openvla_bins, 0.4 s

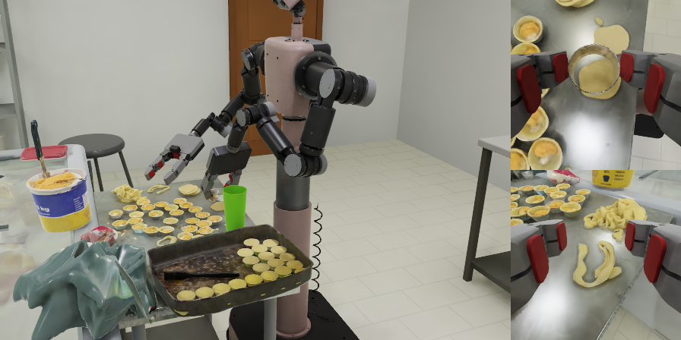R -406 34 2208, -48 66 -59, -85 -15 51, 85. L -147 87 2051, -26 62 74, 88 -16 44, 63. Base. Camera 845, 0 -94 -34

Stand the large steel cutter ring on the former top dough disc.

128 128 128 128 128 128 204 136 152 138 126 129 125 150 128 128 128
